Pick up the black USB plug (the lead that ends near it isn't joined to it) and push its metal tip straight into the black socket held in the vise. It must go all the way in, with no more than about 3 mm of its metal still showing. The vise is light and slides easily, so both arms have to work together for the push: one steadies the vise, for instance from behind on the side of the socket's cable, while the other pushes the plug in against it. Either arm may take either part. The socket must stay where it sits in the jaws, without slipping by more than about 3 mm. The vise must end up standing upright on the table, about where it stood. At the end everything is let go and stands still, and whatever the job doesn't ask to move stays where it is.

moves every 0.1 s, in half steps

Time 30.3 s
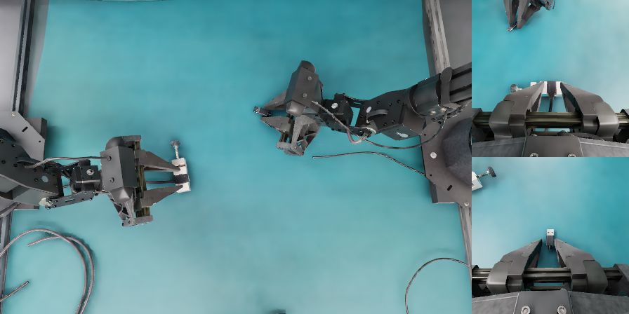C579 R510667305424559525530499595017 L470658270580557516520500402027

R503498505500502500479
R501496506500502500487
R501498506500502500487
R502500504500502500487
R491484480500490500490 L500510500
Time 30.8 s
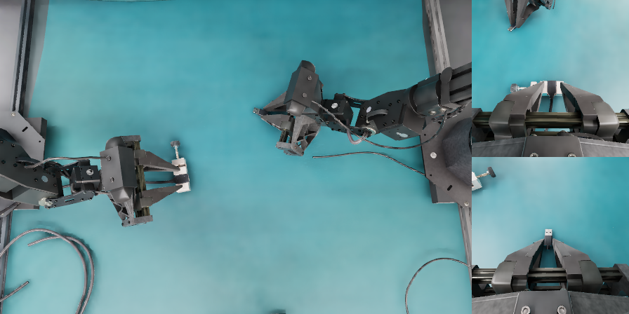C579 R510667305424559525531500595013 L470658270580558516520500402027

R480468456500478500490 L501520502
R478464455501478502490 L501518502
R467468443502474504490 L497516504501498502500
R457474430500472504490 L493518504500498504500
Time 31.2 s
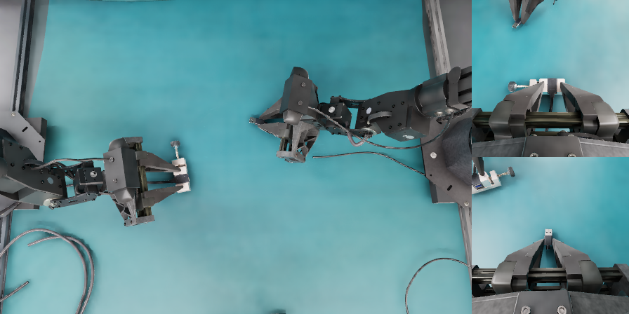C579 R507665298422561515519499598013 L470661271580558517520500402027

R458476436500474504490 L495514503
R457482434500472504490 L492518502501500506500
R451486431500470504490 L488524502500500509500
R458492439499474503490 L486522503500498509500
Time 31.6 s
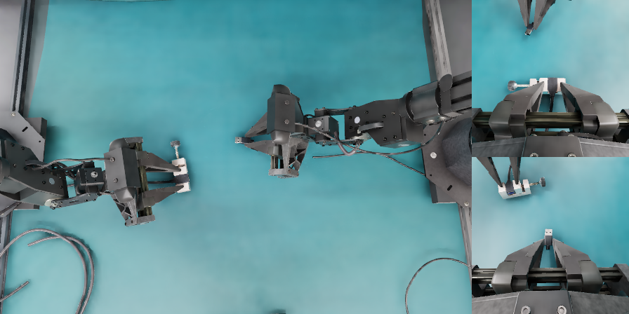C579 R501663289420560504505500600013 L470662271580558517520500402027

R455496438501474502490 L482528505501498511500
R451498440501472502490 L480534504500500513500
R453498444501474502490 L480534504501500515500
R456498453502480504490 L480534504501500515500
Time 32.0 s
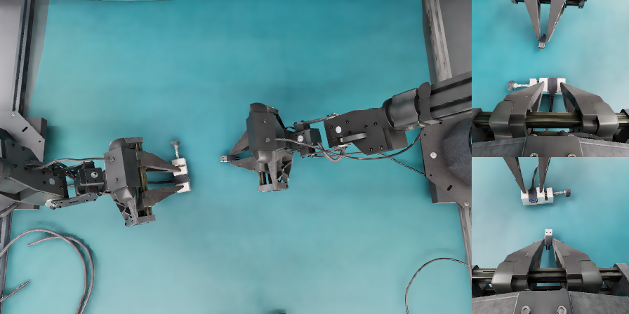C579 R493663280421560491489500599013 L470662271580558517521500402026

R459498463502486504490 L481534503501500515500
R462498468499490503490 L480534504501500515500
R468496474499492503490 L480534504501500515500
R472494479499492503490 L480534504501500515500
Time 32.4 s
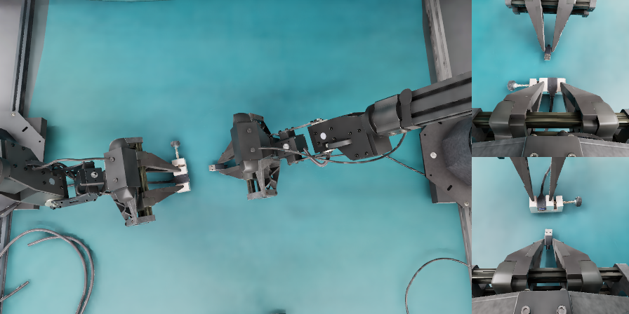C579 R488664276421560487484500599013 L470662271580558517521500402026

R475494479499494503490 L480534504501500515500
R477494483499494503490 L480534504501500515500
R481492483 L480534504501500515500
R481490485 L480534504501500515500
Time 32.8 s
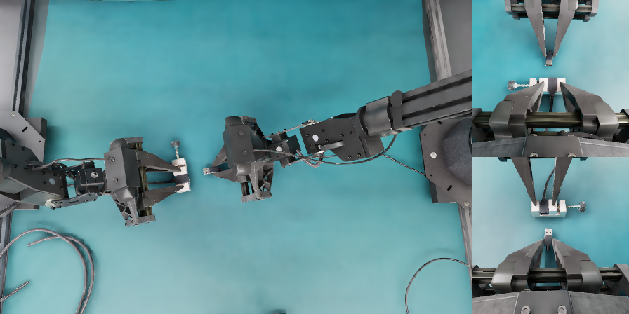C579 R485665275421560486482500598013 L470662271580558517521500402026

R481490485 L480534504501500515500
R482490487 L480534504501500515500
R487490489 L480534504501500515500
R490490490 L480532504501500515500
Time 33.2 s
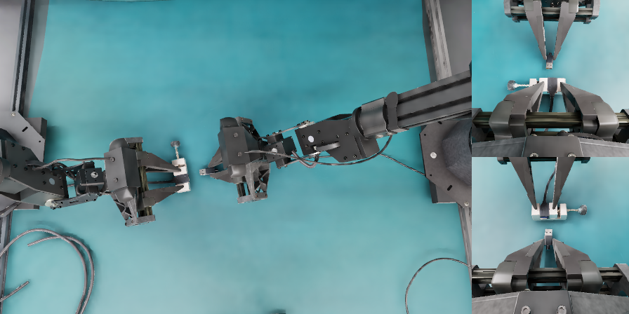C579 R484665274422560486482500598013 L470662271580558517521500402026

R492490490 L480534504501500515500
R494492489 L480534504501500515500
R494492489 L481534506501500515500
R494492489 L480534504501500515500
R495490491 L480534504501500515500
R494492497 L481534506501500515500
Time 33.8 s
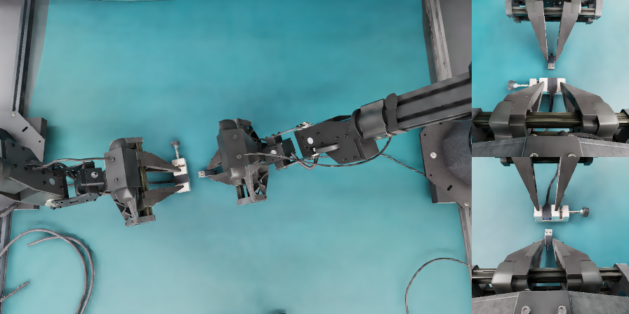C579 R483664273421560485481500598013 L470662271580558517521500402026

R496494497 L481534506501500515500
R497496499 L480534504501500515500
L480534504501500515500
L480534504501500515500
R494498497500496500490 L480534504501500515500
R488498495500494500490 L481534506501500515500
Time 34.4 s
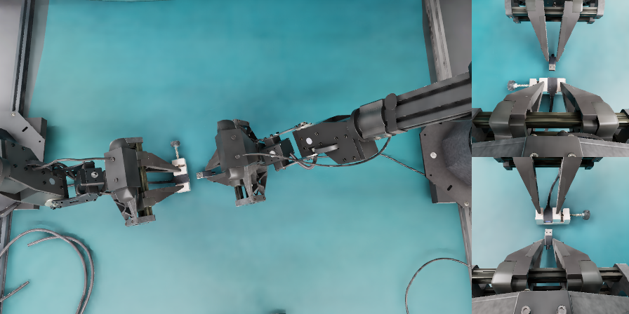C579 R482663272421559483480501598013 L470662271580558517521500402026

R486502496502492499490 L480534504501500515500
R493506499502494499490 L480534504501500515500
R490506503 L480534504501500515500
R487506505 L480534504501500515500
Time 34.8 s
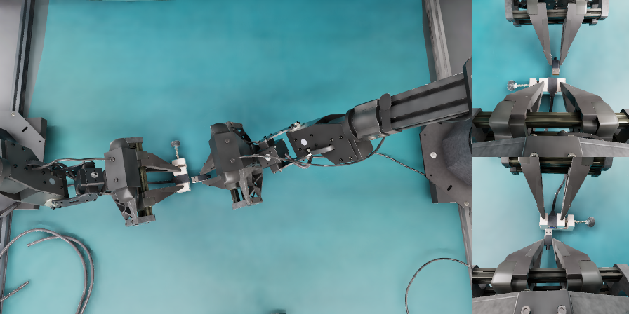C579 R480663271421558480476500597013 L470662271580558517521500402026

R490506508 L480534504501500515500
R498506508 L480534504501500515500
R499506507 L480534504501500515500
R499506507 L480534504501500515500
R501506506 L480534504501500515500
R502504508 L480534504501500515500
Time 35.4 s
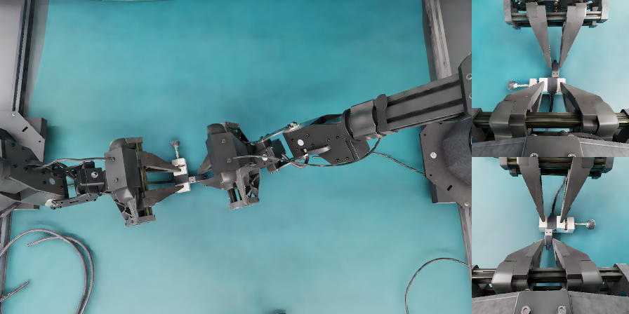C579 R479663271421559480476500597013 L470662271580558517521500402026

R501504506 L480534504501500515500
R501504506 L480534504501500515500
R500502504 L480534504501500515500
R500500504 L480534504501500515500
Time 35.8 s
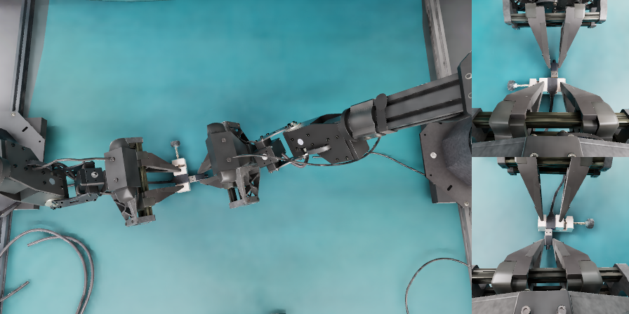C579 R479664271422559481476500597013 L470662271580558517521499402026

L480534504501500515500
L480534504501500515500
L480534504501500515500
L480534504503500514500
L480534504501500515500
L480534504501500515500
L480534504501502515500
L480534504503500514500
L478534505501500515500
L480534504501500515500
L480534504501500515500
R498500501 L480534504501500515500
R496502505 L480534504501500515500
R495502503 L480534504501500515500
R495502503 L480534504501500515500
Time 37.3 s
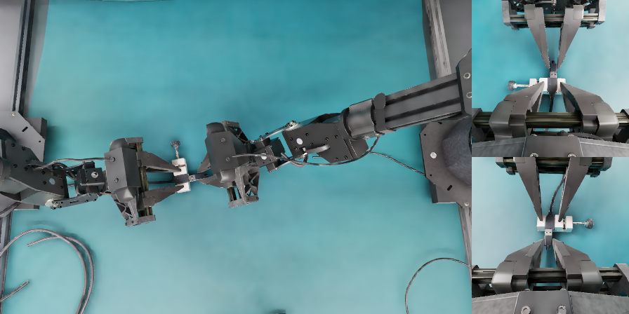C579 R479664272422559481476500597013 L470662271580558517521500402026

R496502502 L480534504501500515500
R496500502 L480534504501500515500
R496500502 L480534504501500515500
L480534504501500515500
R496498502 L480534504501500515500
L480534504501500515500
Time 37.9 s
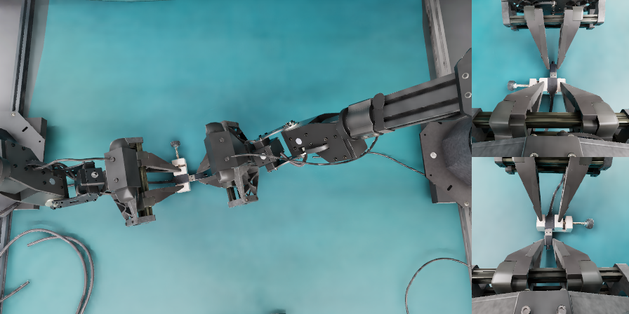C579 R479664272422559481476500597013 L470662271580558517521500402026

L480534504501500515500
L480534504501500515500
L480534504501500515500
R502498504 L480534504501500515500
R506498503 L480534504501500515500
R505496504 L480534504501500515500
R505496504 L480534504501500515500
R505496504 L480534504501500515500
R505496504 L480534504501500515500
R505496504 L480534504501500515500
R505498504 L480534504501500515500
R506500503 L480534504501500515500
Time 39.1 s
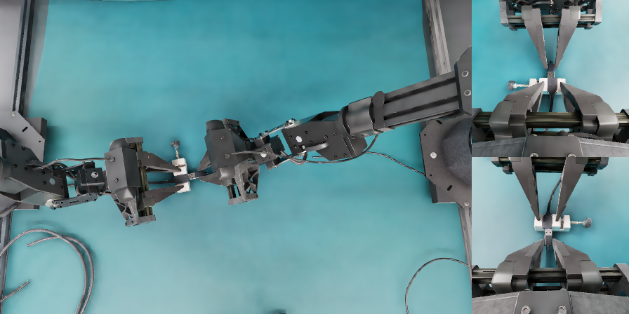C579 R479664273422559481477500597013 L470662271580558517521500402026

R504498495 L480534504501500515500
R502496495 L480534504501500515500
R500494496 L480534504501500515500
R500494496 L480534504501500515500
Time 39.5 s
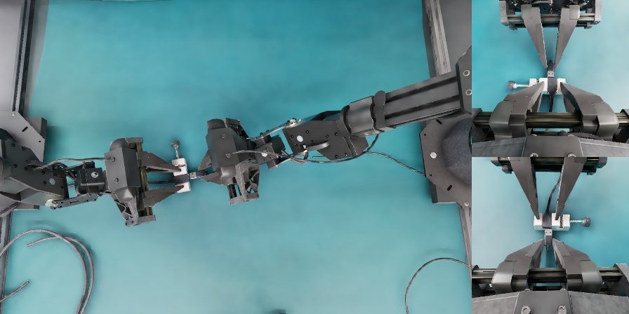C579 R479664273422559481477501597013 L470662271580558517521500402026

L478534505501500515500
L480534504501500515500
L480534504501500515500
L480534504501500515500
R503502496502502499490 L480534504501500515500
R503502494 L480534504501500515500
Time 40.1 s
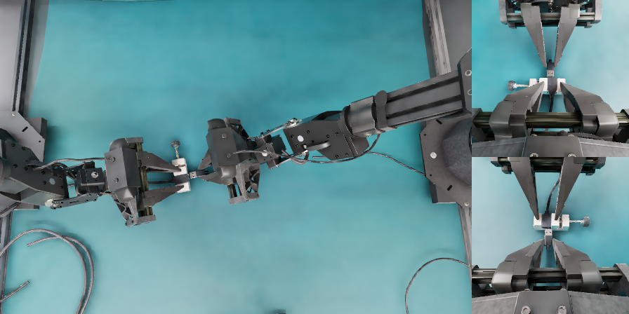C579 R479664273421559482478500597013 L470662271580558517521500402026

R501502493 L478534505501500515500
R499500494 L480534504501500515500
L480534504501500515500
L480534504503500514500
L480534504501500515500
L480534504501500515500
L480534504501500515500
L480534504501500515500
L480534504501502515500
L480534504501500515500
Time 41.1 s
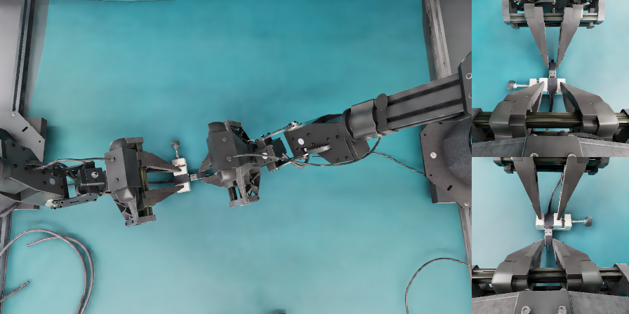C579 R479664272422559482478500598013 L470662271580558517521500402026

L480534504501500515500
R498498501 L480534504501500515500
R496498500 L477534504501500515500
R493498499 L478534505501500515500
R493496499 L480534504501500515500
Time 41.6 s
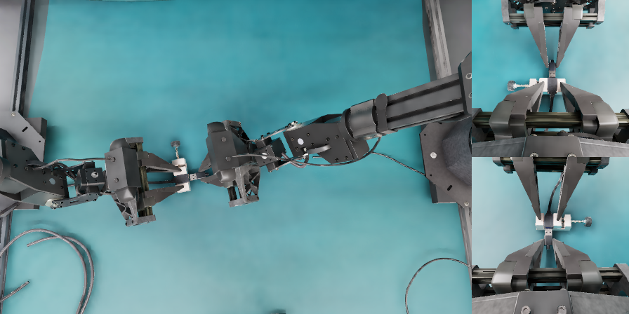C579 R479664272422560482478499597013 L470662271580558517521500402026

R492498498 L480534504501500515500
R494500497 L480534504501500515500
R495500498 L480534504501500515500
R495500498 L478534505501500515500
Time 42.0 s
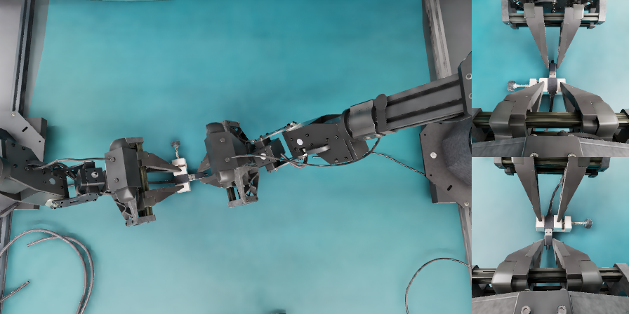C579 R479664272422559482478499597013 L470662271580558517521500402026

R496502500 L478534505501500515500
R496502500 L480534504501500515500
R497502499 L480534504501500515500
R496500500 L480534504501500515500
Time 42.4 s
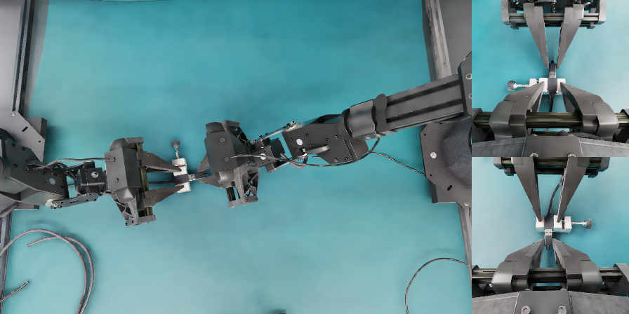C579 R479664272422560482478500597013 L470662271580558517521500402026

L478534505501500515500
L478534505501500515500
L480534504501500515500
L480534504501500515500
R503502501 L480534504501500515500
R505504502 L477534504501500515500
R505504502 L478534505501500515500
R505504502 L480534504501500515500
R505504502 L478534505501500515500
R505504502 L480534504501500515500
R504502500 L478534505501500515500
R505504502 L480534504501500515500
R505504502 L480534504501500515500
R505504502 L478534505501500515500
R505504502 L477534504501500515500
R505504502 L480534504501500515500
R505504502 L480534504501500515500
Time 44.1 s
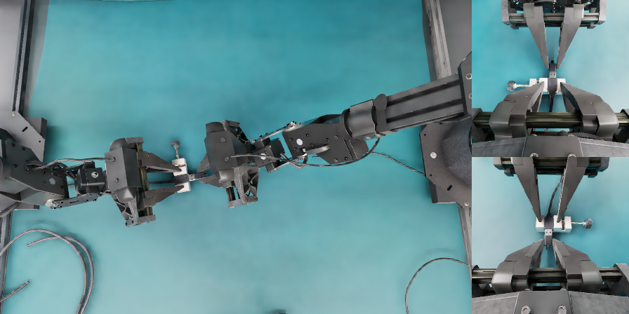C579 R479663272421559482478500598013 L470662271580558517521500402026

R504504503 L478534505501500515500
R504504503 L478534505501500515500
R504504500 L480534504501500515500
R504504500 L480534504501500515500
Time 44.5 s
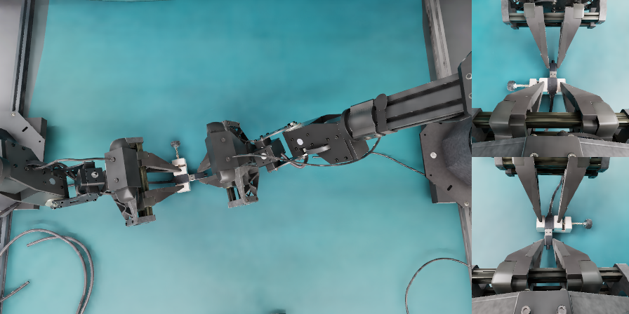C579 R479663272421559482477500597013 L470662271580558517521500402026

R504506503 L478534505501500515500
R503504501 L480534504500500513500
L478534505501500515500
R503504501 L480532504501500515500
L480534504503500514500
L478534505501500515500
L479534503503500514500
L480534504501500515500
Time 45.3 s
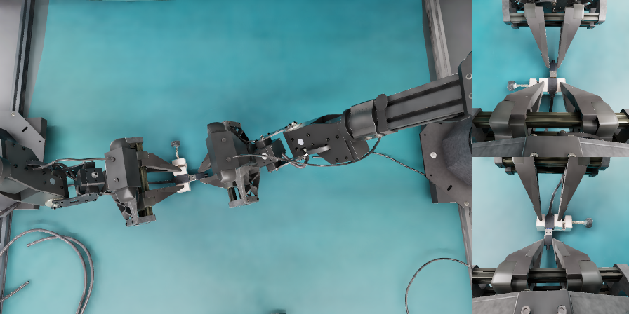C579 R479664272421559482478500597013 L470662271580558517521500402026

L480534504503500514500
L480532504501500515500
R498500501 L480534504501500515500
R496500500 L480532504500500513500
R496500500 L480532504500500513500
R495500498 L480532504501500515500
R493500499 L480534504503500514500
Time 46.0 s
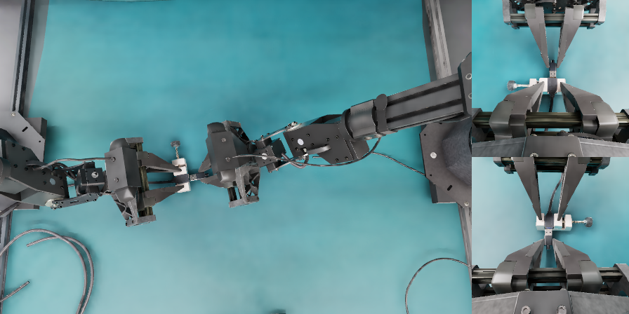C579 R479664272422560482478500597013 L470662271580558517521499402026

R493498499 L480532504503502514500
R491496500 L480532504503502514500
R491496500 L480532504503500514500
R494496501 L478534505503500514500
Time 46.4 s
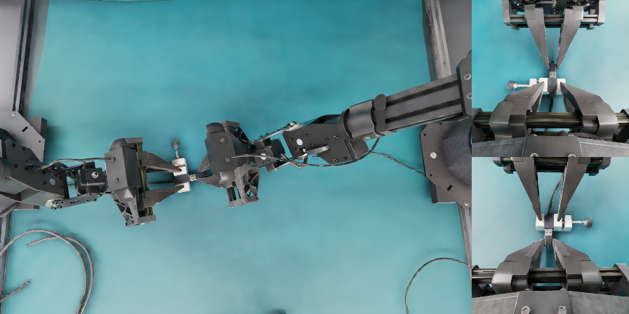C579 R479664272422560482477499597013 L470662271580558517521500402026

R495496498 L480534504501500515500
L477534504501502515500
L480532504500500513500
L480532504500500513500
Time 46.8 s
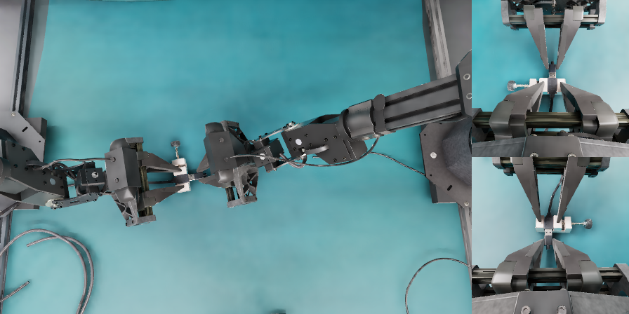C579 R478664272422559482478500597013 L470662271580558517521500402026

L478534505501500515500
R497500499 L478534505503500514500
R493500499 L478534505501500515500
R490500499 L480534504503500514500
R489498497 L480534504503502514500
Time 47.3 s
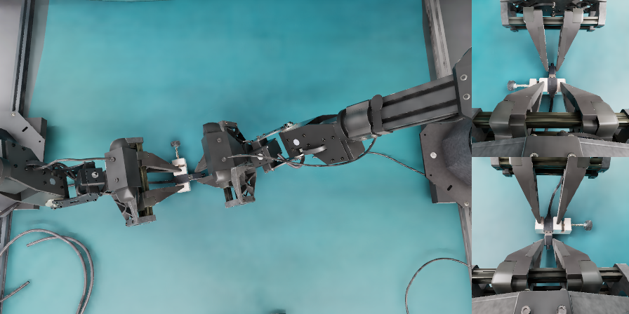C579 R477664272422559482478500597013 L470662271580558517521499402026

R490498499 L480534504501502515500
R489498497499500503490 L478534505501500515500
R492498498 L478534505501500515500
R496498497 L480534504501500515500
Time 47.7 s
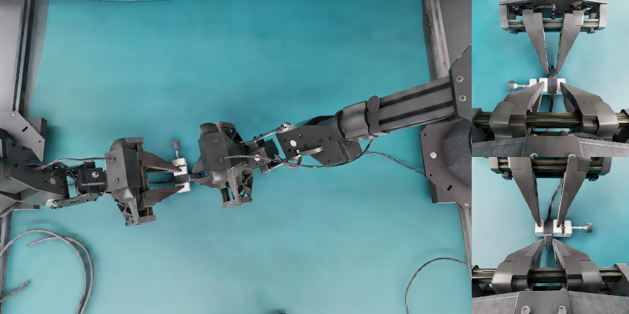C579 R476664272421559482478500598013 L470662271580558517521500402026

R500500500 L478534505501500515500
L480534504501500515500
L478534505501500515500
R502498499 L480534504501500515500
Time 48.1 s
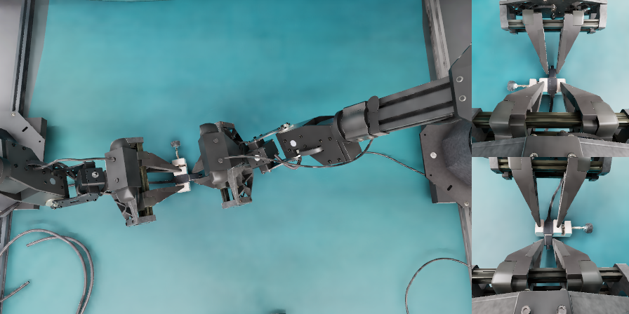C579 R476664272421559482478500598013 L470662271580558517521500402026

R504498500 L480532504500500513500
R504498500 L478532505501500515500
R506496499 L478534505501500515500
R506498499500500500514 L478532505501500515500
R506496499 L480532504503500514500
R506498499500500500511 L488518502502500508500
R504498500 L496502500501502502500
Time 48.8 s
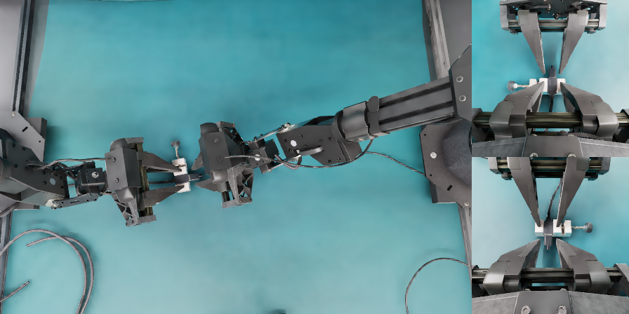C579 R476664272421559482479500598025 L470662271580558517521500402026

R515490503500498500512 L498490501500502500500
R523482505500498500512 L500480500500500500500
R539450508501500502519 L487452498502500499518
R549426514499502503514 L474430494501500497518
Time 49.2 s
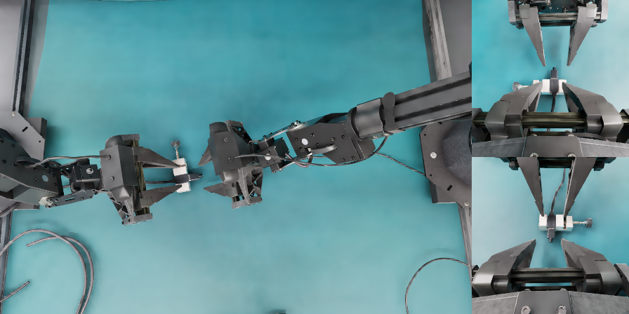C579 R481660271422559481477500597045 L469657271580558518521501402037

R556404519500502500520 L453410485497500499529
R563398523500502500514 L438402479496500500520
R543432520503500501507 L455436484494500501511
R521472514 L477476487491498500500
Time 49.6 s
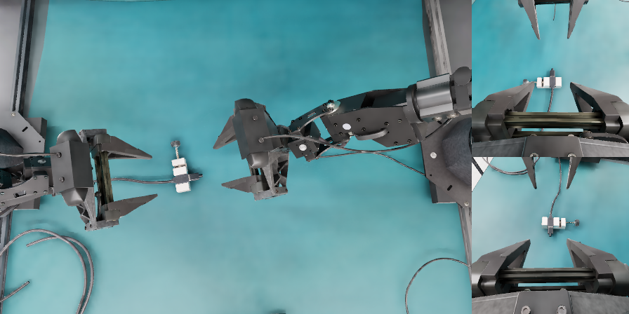C579 R489645274421558481478501597061 L461643269580557517520501402061

R508500507 L491500496
R505504504 L497502495
R502502508 L502500495
R503500505 L502500495
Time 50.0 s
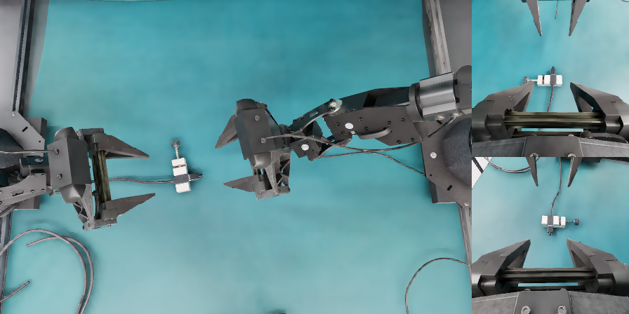C579 R490645274421559481477500597061 L460643269580558517522500402061

R500500504 L502500495
R500500504 L502498495
L503498496
hold
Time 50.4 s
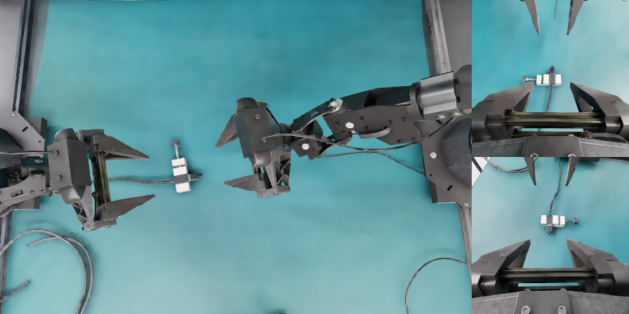C579 R490645274421559482477500597061 L460643269580558517521499402061

hold
hold
hold
hold
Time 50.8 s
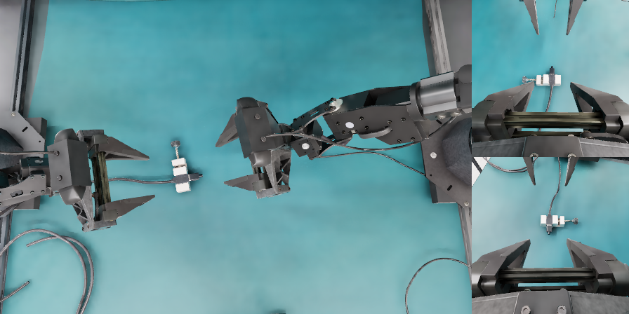C579 R490645274421559482478500597061 L460643269580558517521499402061

hold
hold
hold
hold
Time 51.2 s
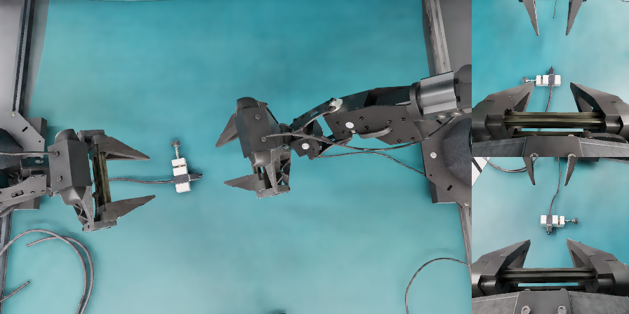C579 R490645274421559482478500597061 L460643269580558517521500402061

hold
hold
hold
hold
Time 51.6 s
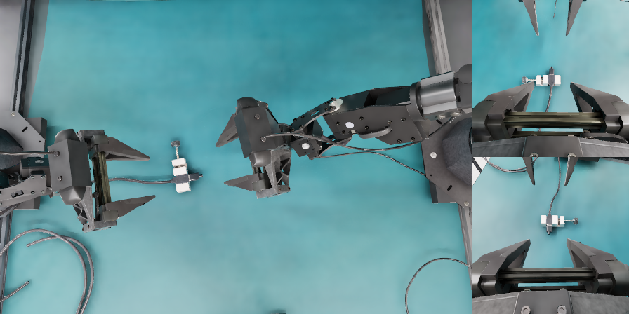C579 R490645274421559482478500597061 L460643269580558517521500402061

done
